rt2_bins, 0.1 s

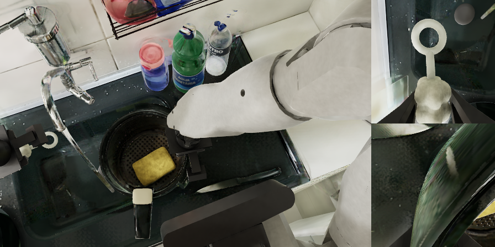R 362 -31 212, -1 1 -100, 17 99 1, 25. L 469 350 306, 23 -14 -96, -97 -8 -22, 39. Camera 135 63 1125, 30 -12 -95, -36 -93 0

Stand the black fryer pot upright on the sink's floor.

0 133 145 124 128 129 120 255 128 128 128 128 128 128 166
